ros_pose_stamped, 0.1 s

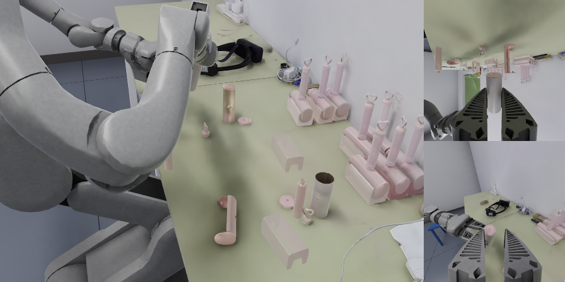R 457 159 232, 34 79 -51, 88 -45 -12, 56. L 443 211 165, 64 -76 -12, 77 64 2, 41. Camera 161 -839 677, 26 78 -57, 95 -31 0
right_pose: {position: {x: 0.4567, y: 0.1595, z: 0.2323}, orientation: {x: -0.756, y: -0.426, z: -0.394, w: 0.304}}
right_gripper: {position: 0.0560}
left_pose: {position: {x: 0.4426, y: 0.2114, z: 0.1647}, orientation: {x: 0.326, y: 0.675, z: -0.273, w: 0.603}}
left_gripper: {position: 0.0408}

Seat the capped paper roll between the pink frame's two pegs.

right_pose: {position: {x: 0.4603, y: 0.1573, z: 0.2176}, orientation: {x: -0.752, y: -0.428, z: -0.395, w: 0.307}}
right_gripper: {position: 0.0583}
left_pose: {position: {x: 0.4387, y: 0.2142, z: 0.1619}, orientation: {x: 0.324, y: 0.690, z: -0.294, w: 0.576}}
left_gripper: {position: 0.0251}
